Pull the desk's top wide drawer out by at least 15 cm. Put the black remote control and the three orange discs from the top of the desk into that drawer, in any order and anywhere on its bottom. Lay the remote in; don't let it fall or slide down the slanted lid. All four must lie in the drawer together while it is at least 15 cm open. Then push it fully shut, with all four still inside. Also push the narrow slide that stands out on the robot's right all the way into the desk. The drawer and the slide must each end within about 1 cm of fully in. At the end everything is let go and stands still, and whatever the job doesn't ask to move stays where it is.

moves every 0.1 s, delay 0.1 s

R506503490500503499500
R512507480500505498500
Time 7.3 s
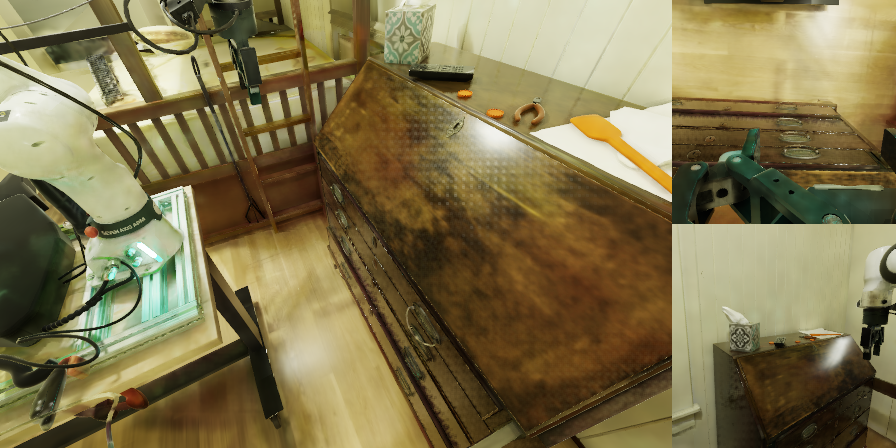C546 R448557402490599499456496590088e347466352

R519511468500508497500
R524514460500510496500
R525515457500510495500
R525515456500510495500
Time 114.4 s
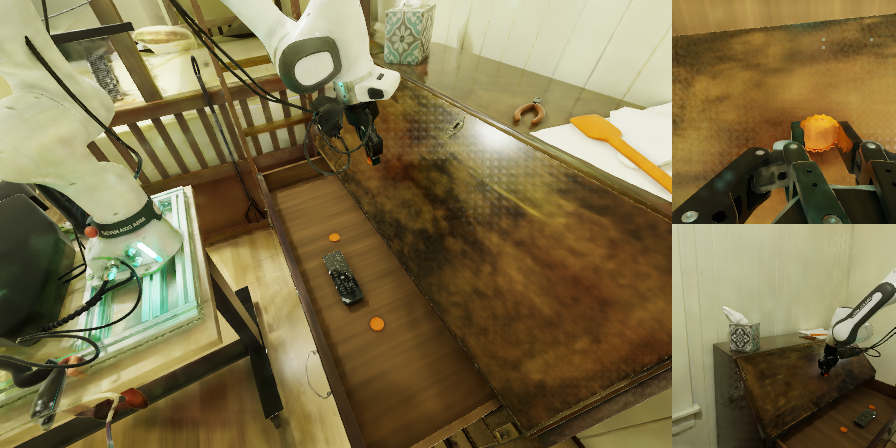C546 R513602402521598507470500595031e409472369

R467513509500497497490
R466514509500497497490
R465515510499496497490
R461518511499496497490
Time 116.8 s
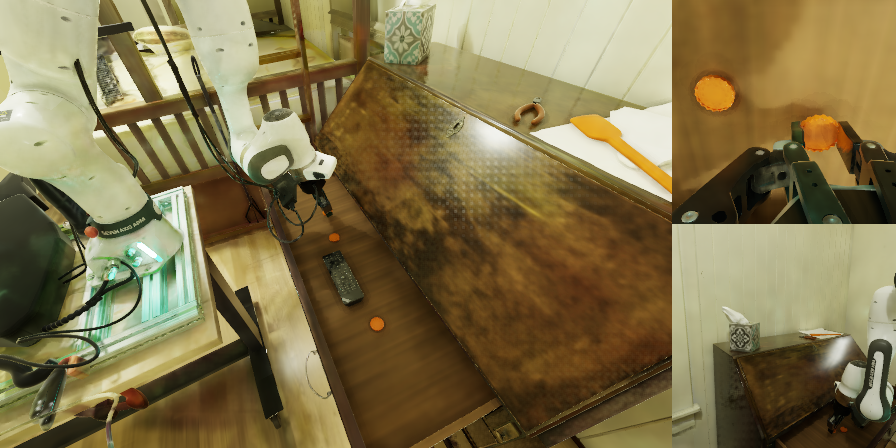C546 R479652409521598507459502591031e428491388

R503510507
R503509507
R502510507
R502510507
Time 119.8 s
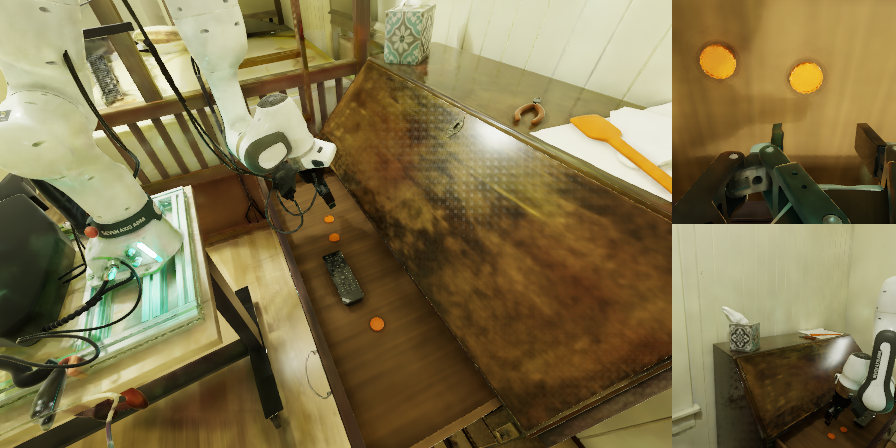C546 R481639409524597510460500592057e422483383

R479467460497500504500
R478476455497499505500
R484483463497498504500
R486487461497497503500
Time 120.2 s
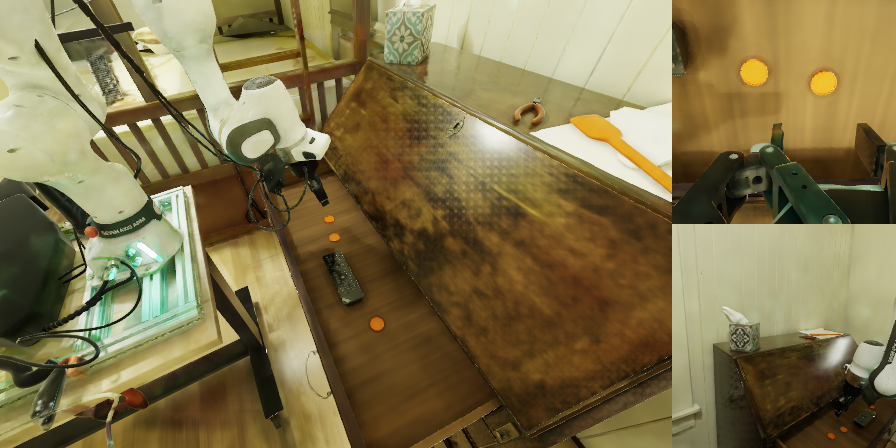C546 R477629398521597509463499593057e413474370

R486490458497497503500
R484493453497497503500
R487494461497497503500
R487494458496497503500
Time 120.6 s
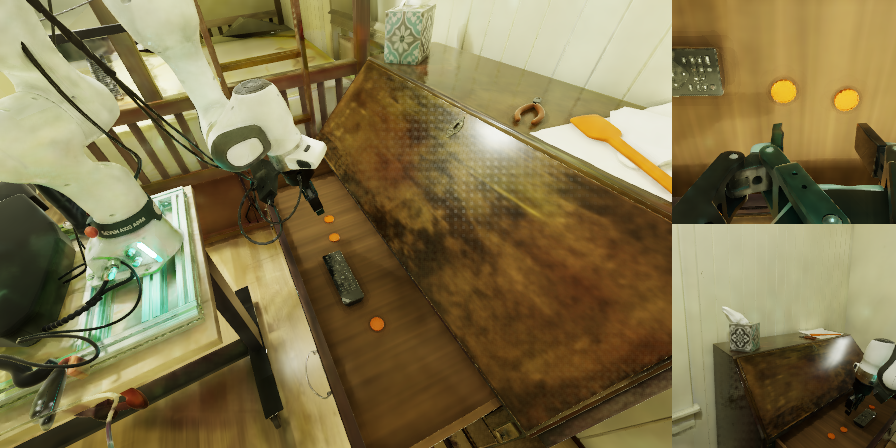C546 R474628387520598509463498593057e410472362

R487494457496497503500
R486494453496497503500
R488494461496497502500
R488494458496497503500
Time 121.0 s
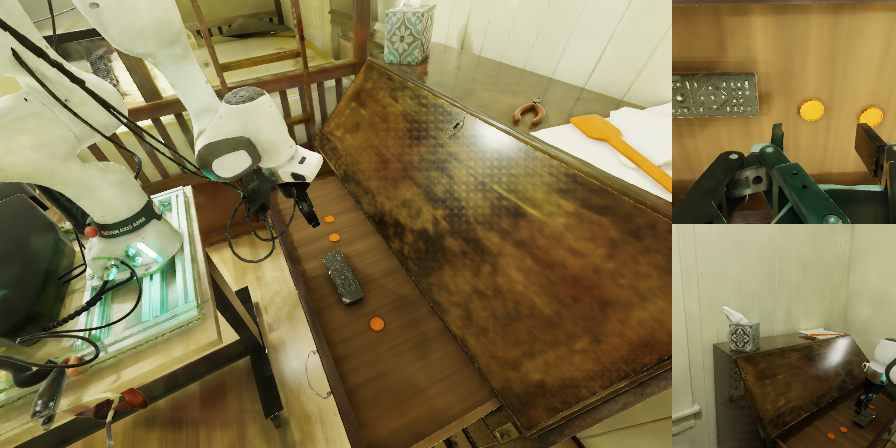C546 R472628377518598509463498593057e408471355

R487495457496497503500
R486495452496497503500
R488495459496497503500
R487496458496497503500
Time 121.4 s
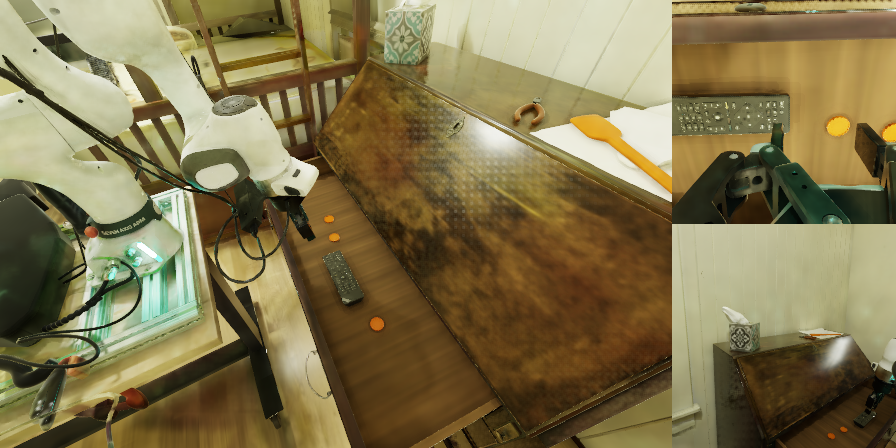C546 R470628366517598508464498593057e404470349

R487496457496496503500
R487496452495496504500
R489497461496497503500
R489497459496497503500
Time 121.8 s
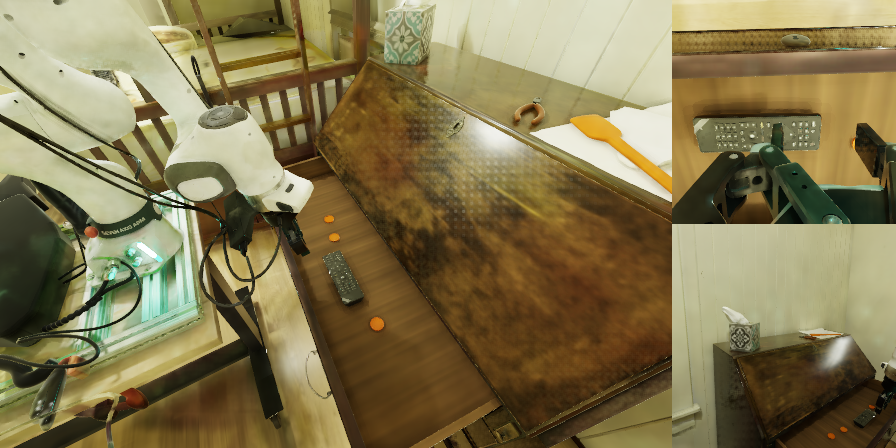C546 R467628354515599507464499593057e401470343

R488497459496497504500
R487497453496497504500
R490497462497497504500
R491497459497497504500
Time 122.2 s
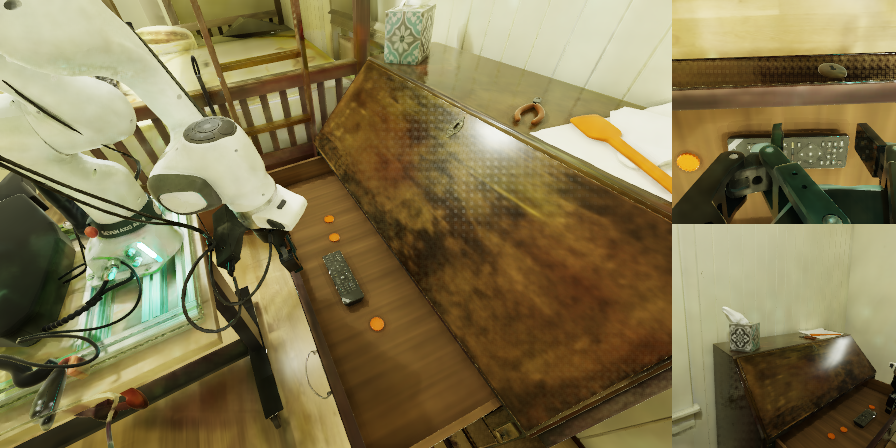C546 R463628341513599505465500594057e397470339

R492497458497496504500
R492498453497496504500
R494498462498497503500e489501487
R495507464499497503500e497507479
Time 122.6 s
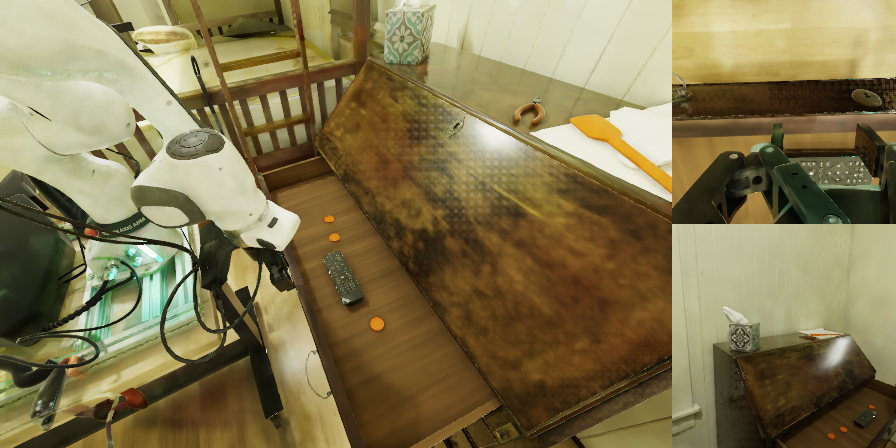C546 R460628330511599503464501593057e394470336

R495517464499497503500
R496524466500498503500
R501535476501499503500
R506543487
